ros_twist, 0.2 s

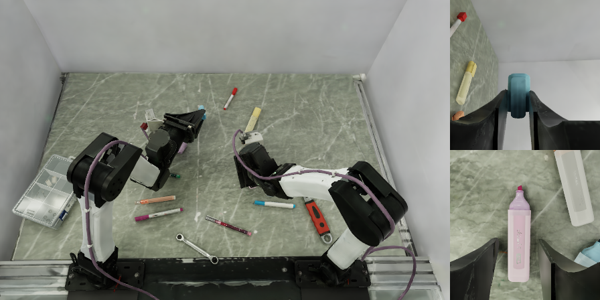R 299 -94 21, 65 20 -73, 29 -96 1, 45. L 441 59 141, 92 -38 3, -3 -1 100, 23. Camera -180 15 950, 52 -3 -85, -2 -100 3

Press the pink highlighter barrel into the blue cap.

right_twist: {linear: {x: -0.002, y: 0.000, z: -0.017}, angular: {x: 0.00, y: 0.00, z: 0.00}}
right_gripper: {position: 0.045}
left_twist: {linear: {x: 0.000, y: 0.000, z: 0.000}, angular: {x: 0.00, y: 0.00, z: 0.00}}
left_gripper: {position: 0.000}
